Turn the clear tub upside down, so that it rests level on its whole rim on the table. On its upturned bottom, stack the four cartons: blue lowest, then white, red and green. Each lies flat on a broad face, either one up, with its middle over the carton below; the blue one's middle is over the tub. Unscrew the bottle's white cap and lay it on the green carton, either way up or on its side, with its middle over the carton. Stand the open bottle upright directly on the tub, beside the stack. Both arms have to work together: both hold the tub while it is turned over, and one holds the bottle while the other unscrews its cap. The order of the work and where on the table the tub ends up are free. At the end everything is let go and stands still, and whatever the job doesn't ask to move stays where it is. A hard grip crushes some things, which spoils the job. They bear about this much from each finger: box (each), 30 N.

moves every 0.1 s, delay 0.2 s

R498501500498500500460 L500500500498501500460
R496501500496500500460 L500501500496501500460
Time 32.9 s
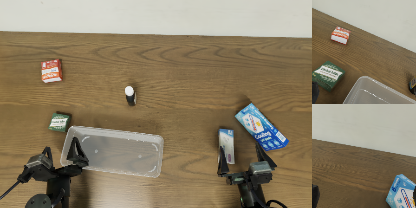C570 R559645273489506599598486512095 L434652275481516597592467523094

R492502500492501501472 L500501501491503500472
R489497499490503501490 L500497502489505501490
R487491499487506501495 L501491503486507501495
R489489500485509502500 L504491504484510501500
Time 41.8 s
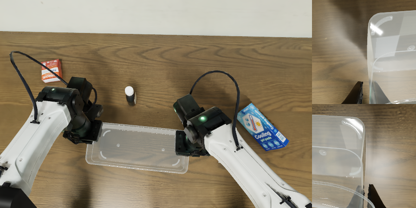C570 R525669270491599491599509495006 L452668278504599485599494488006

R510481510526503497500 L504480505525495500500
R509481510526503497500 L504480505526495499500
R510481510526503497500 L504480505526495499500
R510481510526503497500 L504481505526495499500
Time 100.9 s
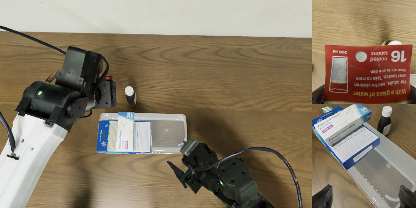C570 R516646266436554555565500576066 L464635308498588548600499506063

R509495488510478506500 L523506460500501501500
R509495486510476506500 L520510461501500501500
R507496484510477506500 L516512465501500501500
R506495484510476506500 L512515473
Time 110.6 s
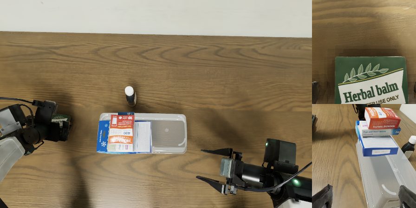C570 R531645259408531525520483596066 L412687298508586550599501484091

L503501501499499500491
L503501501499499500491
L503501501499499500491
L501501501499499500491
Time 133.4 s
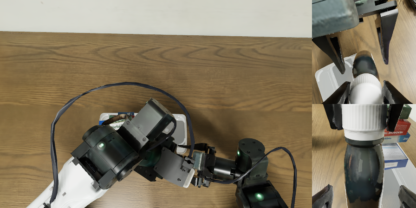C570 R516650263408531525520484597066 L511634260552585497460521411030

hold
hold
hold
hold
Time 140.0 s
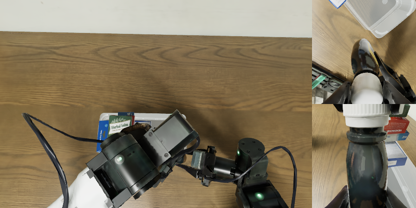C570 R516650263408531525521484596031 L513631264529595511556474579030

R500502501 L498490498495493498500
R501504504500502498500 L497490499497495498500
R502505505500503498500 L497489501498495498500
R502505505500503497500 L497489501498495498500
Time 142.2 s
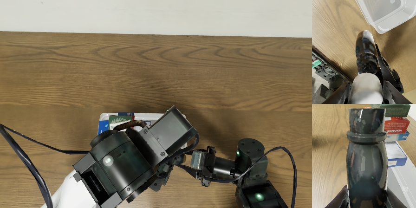C570 R516650263409532525521484596031 L512625262530595508544479587030

R498494509500501503500 L464504503503501505500
R497491518499504505500 L456501507505503506500
R497490524498506506500 L455499510507504507500
R497490524496506506500 L458500512507505507500
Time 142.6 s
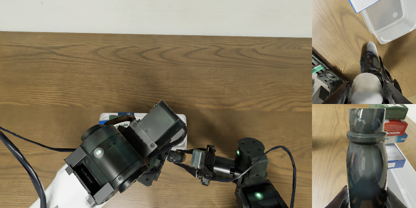C570 R516649265408530526522483596031 L505626264527596507542481589030

R496494528495508509500 L460503518507506509500
R496495533496509511500 L461504523506506510500
R497502531491509511500 L464504524506507510500
R498518525486509511500 L469505526505507510500
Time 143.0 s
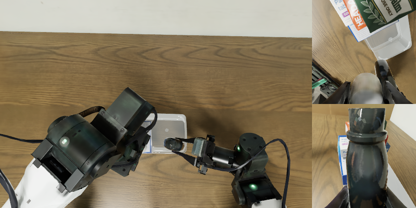C570 R514646272407522530527482595031 L494626269523597511542480589030

R499522522487509510500 L476506527504507510500
R500525518487509509500 L481506526504506509500
R501520512489508506500 L487503517504505507500
R502519510491507505500 L490503513503505505500
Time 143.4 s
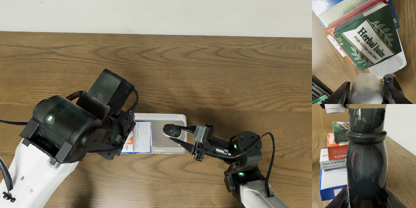C570 R513645281407509535533485593031 L484628278516598514545481587030

R502518509493507504500 L493503512503504505500
R502520509494507503500 L493505513503503505500
R502519508494506503500 L494505512503503504500
R502513507496506502500 L495503510504503503500
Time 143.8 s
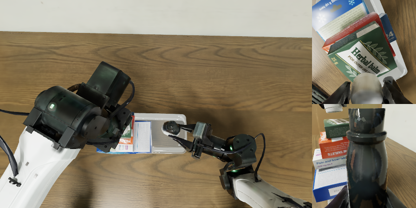C570 R512650283407505537537494593031 L481630282512598513548483586030

R502513506496506501500 L496504507503503503500
R502511505498506500500 L497507505502503503500
R503513505498505500500 L496510504502502503500
R503511505498505500500 L495510503501502504500
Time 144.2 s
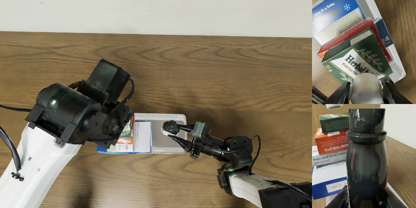C570 R512653284407503538538497593031 L481631284511598515549481585030

R503510505498505500500 L495510501501502504500
R503509504499505500500 L495508501501502503500
R503507504499505499500 L495508501501502503500
R503507504499505499500 L495505501501502503500
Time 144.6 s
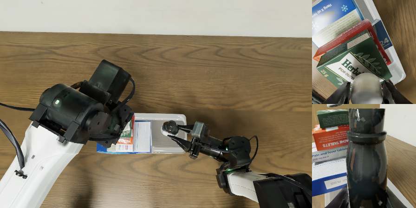C570 R512655284408503538538498593031 L481632285511598515549481585030

R503505504500505499500 L496504501501502503500
R503504504500505499500 L496503501502502503500
R503504504500505499500 L496503501502502503500
R503504504500505499500 L496503500501501503500
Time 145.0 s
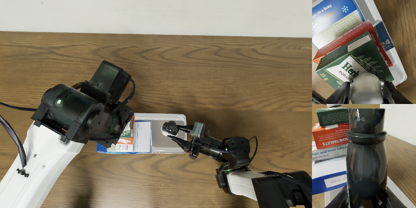C570 R512656284408504538538499593031 L481633285511598515549482585030

R503503504500504499500 L497500499
R502502503501503500500
R501501502
hold
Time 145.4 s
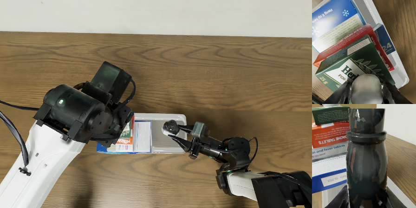C570 R512657285409504540540500591031 L480634285509598515550483585030

L501498499
L501498499
hold
hold
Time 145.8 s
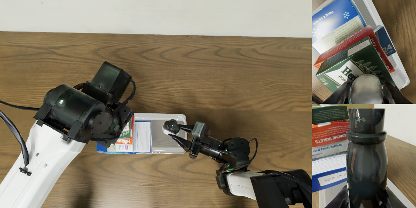C570 R513657285409504542542499591031 L480635285508599515551483585030

hold
hold
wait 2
R500500499500500500529 L500499500500500499526
R500500499500500500529 L500499500500500499526
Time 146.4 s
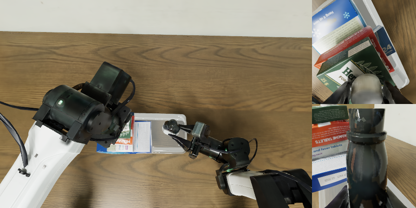C570 R513657285409504542542499591031 L479634285508598516551482584030

R500501499499500500517 L501499500500500499515
R500501499
R502501498 L501497499
R505501497 L501494498
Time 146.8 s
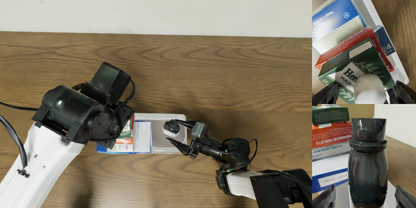C570 R513657285409503542542498591059 L479634285508598516551482584054

R512500495 L500486497
R517499493 L500479498
R524495491501501499500 L498473499504502500500
R528492489502501499500 L496473499505504501500
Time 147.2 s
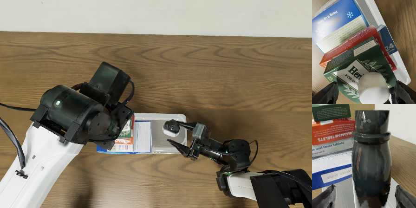C570 R513658284409504542542500591059 L479633284507599515551484585054

R529489488501503498500 L490476498507507504500
R529490488499505498500 L486476498510510507500
R528486489499509497500 L481479497512513510500
R526485492498511496500 L479482497514514511500
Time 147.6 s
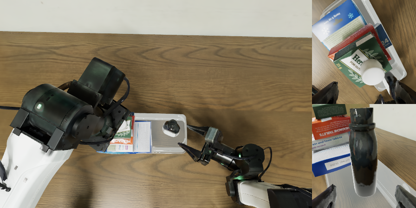C570 R523657281412507547547503588059 L477625283507598518554481582054

R518486496501509496500 L483489498510511510500
R517486500503510496500 L483495499508511510500
R517492501499512496500 L485499501507510510500
R518491502499513496500 L486499500507510510500
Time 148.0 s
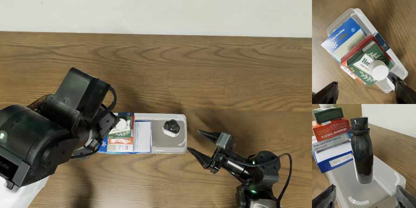C570 R529654277416513553554506584059 L472619280503595531564475572054

R515491504501511496500 L489498500505508508500
R514493505500510497500 L490498501505507507500
R514493505499510497500 L491500502504506507500
R514491505500510497500 L491500501504506507500
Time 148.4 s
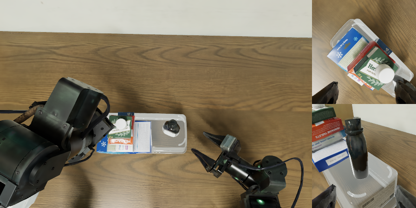C570 R532652276422517560562508578059 L469618279500593537572474564054

R513488507502509497500 L491499501504506506500
R513487508502508497500 L492499501504505506500
R513487507502508497500 L492500501503505506500
R510485508503506498500 L494501502502503505500
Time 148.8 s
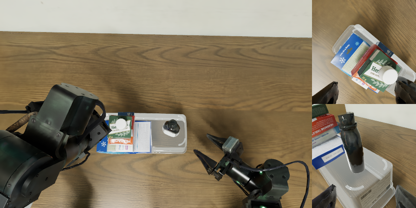C570 R534653275426522564567510574059 L467617278499591542577474559054

R508485508504505498500 L496502503501502504500
R507488508503503499500 L497502504
R506488507503503499500 L498503504
R506488507503502499500 L498503504
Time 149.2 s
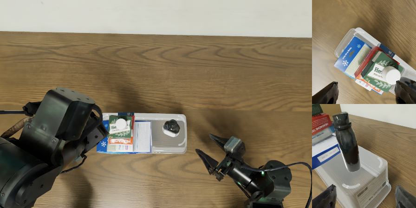C570 R536652275429523567570509571059 L465617278498590544579475556054

R505488506503502499500 L498503503
R504491505503502499500 L498502502
R502496502 L499502502
R502498501 L499501502
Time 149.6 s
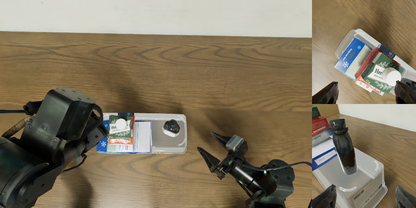C570 R537650276430523568571508570059 L465617278497590544580476555054

R501498501 L500501501
L500501501
hold
hold
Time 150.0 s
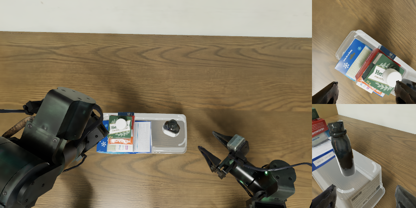C570 R537650276431522569572506569059 L465617279496589544580476555054

hold
hold
hold
hold
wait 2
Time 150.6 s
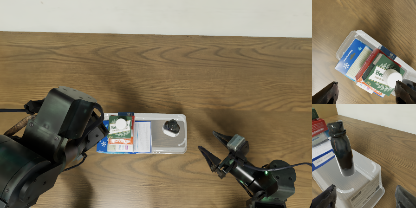C570 R538650277431522569572506569059 L465617279496590544580477555054

hold
hold
hold
hold
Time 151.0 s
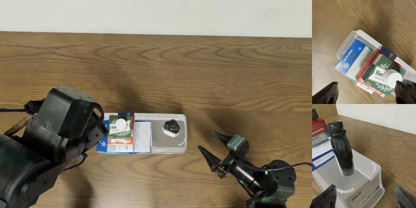C570 R538650277431522569572506569059 L465617279496590544580477555054

hold
hold
hold
hold
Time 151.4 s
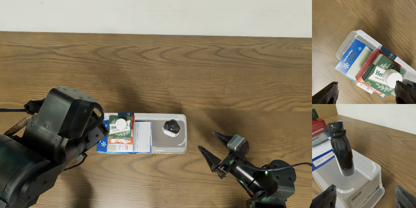C570 R538650277431522569572506569059 L465617279496590544580477555054

hold
hold
hold
hold
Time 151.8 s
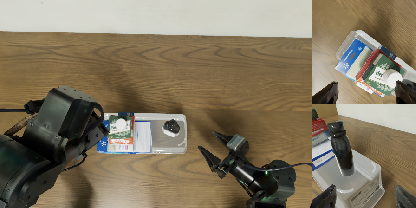C570 R538650277431522569572506569059 L465617279496590544580477555054

done
